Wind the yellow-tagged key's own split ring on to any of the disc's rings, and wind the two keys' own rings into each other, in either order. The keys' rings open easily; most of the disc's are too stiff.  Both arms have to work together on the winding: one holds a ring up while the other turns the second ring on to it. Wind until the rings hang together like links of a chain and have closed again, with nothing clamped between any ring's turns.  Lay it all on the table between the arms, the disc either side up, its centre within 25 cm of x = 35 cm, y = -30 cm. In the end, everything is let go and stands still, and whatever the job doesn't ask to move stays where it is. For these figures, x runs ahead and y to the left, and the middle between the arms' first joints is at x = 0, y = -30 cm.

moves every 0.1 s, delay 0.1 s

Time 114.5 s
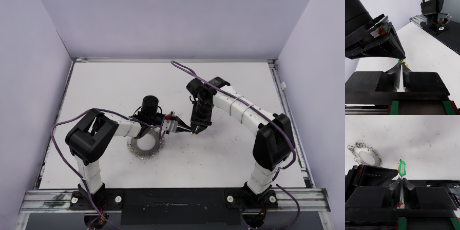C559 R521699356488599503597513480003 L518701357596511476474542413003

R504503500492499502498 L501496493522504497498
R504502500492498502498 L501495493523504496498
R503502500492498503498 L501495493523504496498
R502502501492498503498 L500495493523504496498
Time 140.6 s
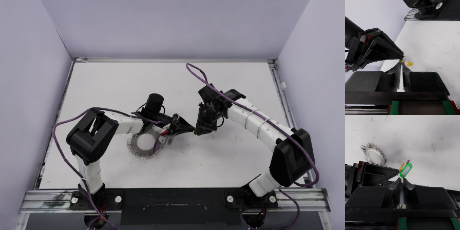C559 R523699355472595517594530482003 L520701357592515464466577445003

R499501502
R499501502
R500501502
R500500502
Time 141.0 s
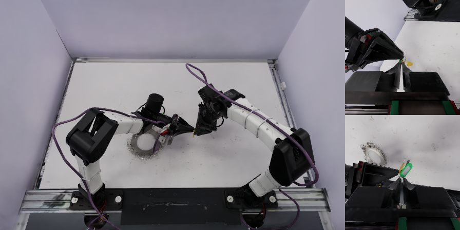C559 R523700355472595516594530482003 L520701356592515464466576444003

R500500502
R499500502
R499500502
R499500502
R500500502
R500500502
R500500502
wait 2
R499500502494498497498 L500500501506500496498
R498500502488496494498 L499500500512501493498
R497500501482494492498 L499499500518502489498
R499500498480492491498 L499498500521503487498
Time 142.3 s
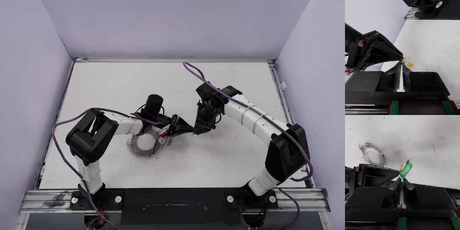C559 R522700357476597508595525482003 L519702357593515467469579448003

R502498495485494494498 L501495499518504489498
R504498492490496496498 L504495498514504491498
R505499491494497498498 L505495497510505493498
R505499492496498499498 L504497497507505494498
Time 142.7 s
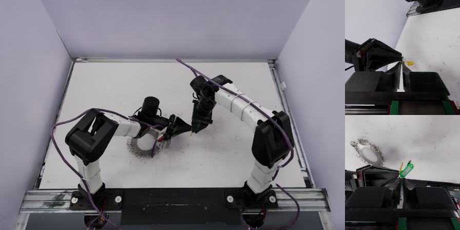C559 R521700357480598498597520483003 L518701358594513469473586456003

R504500493496498499498 L504497497506505495498
R504500493496499499498 L504498497506504495498
R504500493496499499498 L504498497505504496498
R503500494497499499498 L503498498504503497498
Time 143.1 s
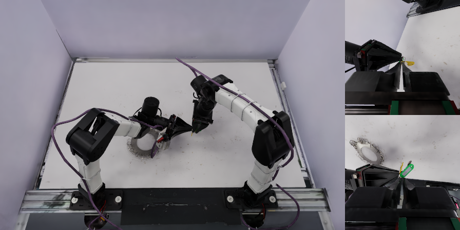C559 R521700357480598497597520484003 L518701358594512467474587459003

R501500496 L502498499503502498498
R500500498 L501498501
L500499502
L500499503
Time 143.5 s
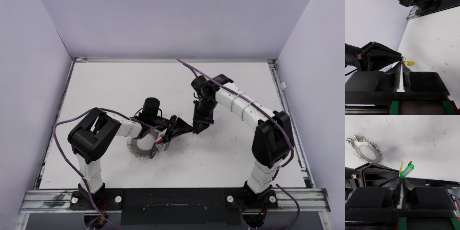C559 R522699356480598495597519484003 L519701357593511465475589462003

L500499503
L500500503
L500499503
L500499503
L500499502
L500499502
L501499502
L501499502
L501499502
L501499502
L500499502
L501499502
L501499502
R501500500504502501498 L501500501496498502498
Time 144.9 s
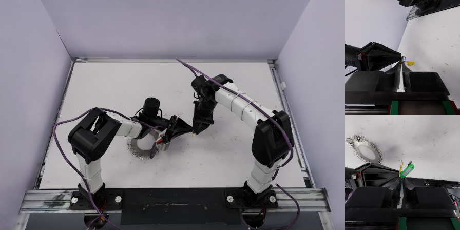C559 R522700356480598494597519484003 L519701357593511465475589462003

R501500500508503503498 L500501500493497505498
R502500500508503503498 L500501501493497505498
R502498500507502502498 L500499500495498503498
R501495501505502501498 L499497501497498501498
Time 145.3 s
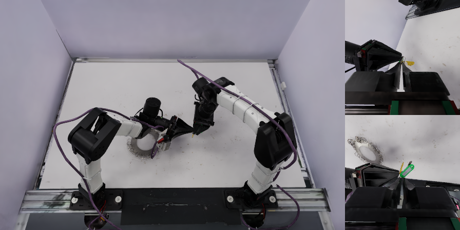C559 R522701356479598498596521484003 L519702357593513465473587459003

R500497500503502501498 L499498499498499501498
R500496500503501501498 L499497499
R500496500503501501498 L499497499
R500496500503501501498 L498497499
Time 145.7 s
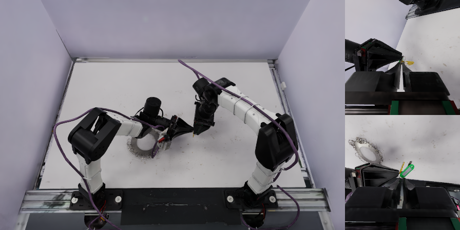C559 R522701356478598499596521484003 L519702357593513466473586458003

R500496500 L498497499
R500497499 L499498498
L499500498
L499502498
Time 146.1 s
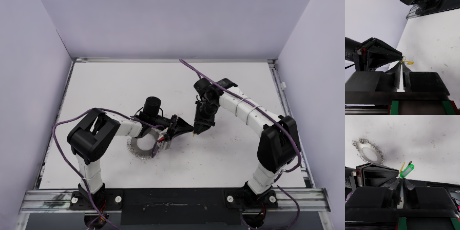C559 R522700356477597502596523483003 L519701357593512466473587458003

L499503498
L499503498
L499503498
L499502499
L499502499
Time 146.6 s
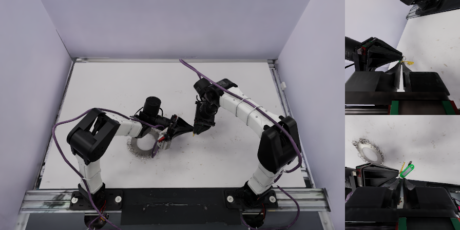C559 R522700356477597502596523483003 L519701357593513466473586457003

L499502499
L499502499
L499502499
L500502499
L500502498
L500502498
L499502499
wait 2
R501501500499500499514 L500501499
R500500500499500499508 L500501499
R500500500500500500506 L499502499
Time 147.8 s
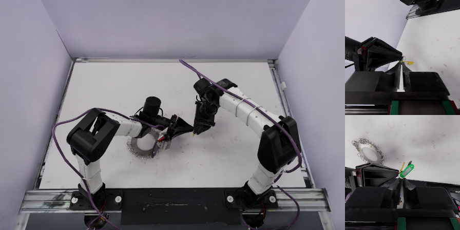C559 R523700355479598501596521483013 L519701357593513466473586457003

R498499502 L499502499
R497498502 L499503499
R497498502 L500503499
R497498502 L500503499
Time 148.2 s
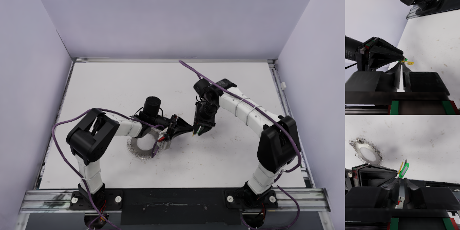C559 R523700355479598501596521483010 L519701357593513466473586457003

R498498502508502501500 L499503499
R498498501516504500500 L499503499
R498497501523506499500 L499503499
R498490505529509500500 L500502499
R497487512532511501500
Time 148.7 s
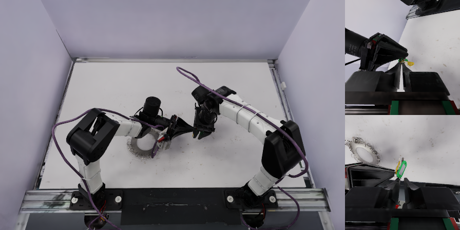C559 R523703352482598510597519485010 L519701357593513466473586457003

R498489516532512501500
R498491517532513500500
R498491517532513500500
R498489517533513501500
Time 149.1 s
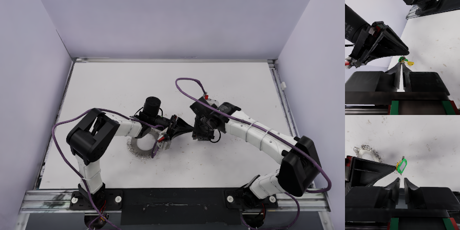C559 R523702350486593535597521485010 L519701357593513466473586457003

R499487517534514502500
R499486518527512503500
R500485519519510504500
R500485519513508504500
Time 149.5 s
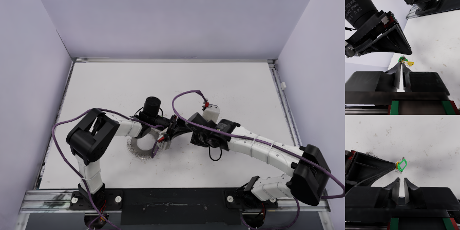C559 R522702350491581558596522484010 L519701357593513466473586457003

R501488515509506503500
R501490511507505503500
R501491509506504503500
R501492508505503503500
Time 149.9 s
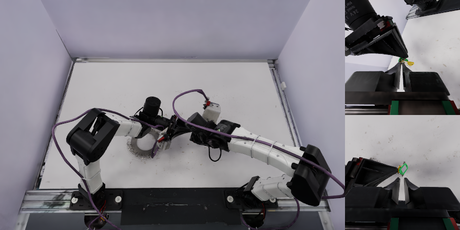C559 R522701352492578562595524482010 L519701357593513466473586457003

R501494505503502502500
R501497503
hold
hold
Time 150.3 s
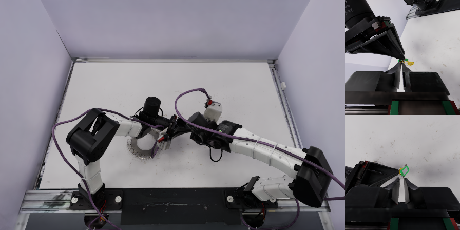C559 R522699354491576565595527482010 L519701357593513466473586457003

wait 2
R500501500496496504500
R501502500493492508500
R500502499490488511500
R496501496489483514500
